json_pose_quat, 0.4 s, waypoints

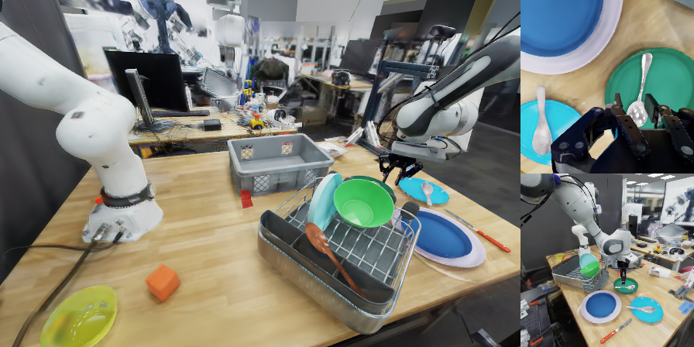R 648 -81 92, 1 1 -100, 62 78 2, 36. Camera 177 574 527, 80 -25 -55, -28 -96 3
{"arm": {"position": [0.648, -0.081, 0.092], "rotation": [0.002, 0.330, 0.944, 0.008], "gripper": 0.036}}

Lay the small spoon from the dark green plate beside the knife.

{"arm": {"position": [0.673, -0.072, 0.080], "rotation": [0.000, 0.363, 0.932, -0.001]}}
